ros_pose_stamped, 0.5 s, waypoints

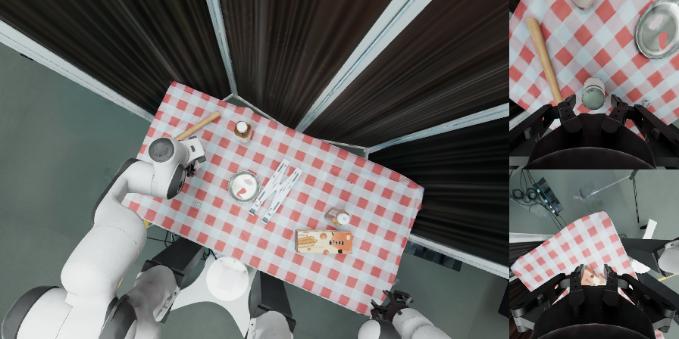R 328 -493 244, 0 0 -100, -86 50 0, 42. L 515 306 100, -1 1 -100, -71 -70 0, 72. Camera 531 37 1143, 4 2 -100, 37 -93 0
right_pose: {position: {x: 0.3279, y: -0.4929, z: 0.2444}, orientation: {x: -0.498, y: 0.867, z: -0.002, w: 0.000}}
right_gripper: {position: 0.0417}
left_pose: {position: {x: 0.5151, y: 0.3058, z: 0.0995}, orientation: {x: -0.922, y: 0.387, z: 0.006, w: 0.003}}
left_gripper: {position: 0.0716}

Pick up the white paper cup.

right_gripper: {position: 0.0416}
left_pose: {position: {x: 0.5163, y: 0.3050, z: 0.0758}, orientation: {x: -0.922, y: 0.386, z: 0.003, w: -0.001}}
left_gripper: {position: 0.0549}
